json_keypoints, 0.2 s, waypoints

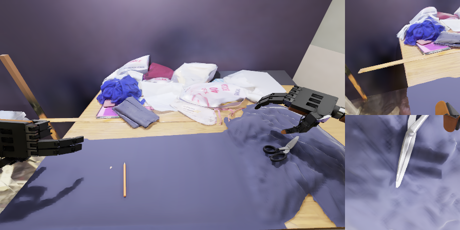R 619 -493 166, 13 11 -98, -98 -15 -15, 131, tips -97 -54 163, -165 -191 134, -142 -215 130, -37 -90 42, -19 -109 35. L 545 512 129, 78 1 -63, 32 -86 39, 151, tips -94 46 167, -184 208 114, -160 232 110, -37 91 42, -18 109 35. Base. Camera 92 0 600, 80 0 -60, -1 -100 0
{"right": {"points": [603.0, -506.9, 283.9, 692.7, -482.0, 177.0, 545.4, -504.4, 154.4], "thumb": [-96.9, -54.4, 163.0], "index": [-165.0, -191.1, 133.8], "middle": [-142.1, -214.8, 129.7], "ring": [-37.3, -90.3, 42.4], "little": [-18.9, -108.9, 34.8]}, "left": {"points": [451.7, 511.2, 203.8, 572.6, 438.1, 161.9, 517.9, 585.7, 95.2], "thumb": [-94.4, 46.1, 166.9], "index": [-183.6, 207.9, 114.3], "middle": [-160.1, 232.1, 110.3], "ring": [-37.0, 90.6, 42.3], "little": [-18.3, 109.0, 35.2]}, "base": [0.0, 0.0, 0.000]}

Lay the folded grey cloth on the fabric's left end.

{"right": {"points": [603.1, -507.1, 283.9, 692.4, -482.3, 176.9, 545.7, -504.3, 154.5], "index": [-165.3, -191.3, 133.5], "middle": [-142.5, -215.1, 129.3], "ring": [-37.2, -90.4, 42.6], "little": [-18.9, -109.0, 35.0]}, "left": {"points": [452.0, 511.1, 203.8, 572.8, 438.0, 161.7, 517.9, 585.6, 95.1], "thumb": [-94.2, 46.1, 166.9], "middle": [-160.0, 232.1, 110.4], "ring": [-37.3, 90.8, 41.8], "little": [-18.2, 108.9, 35.3]}, "base": [9.9, 1.4, 0.001]}
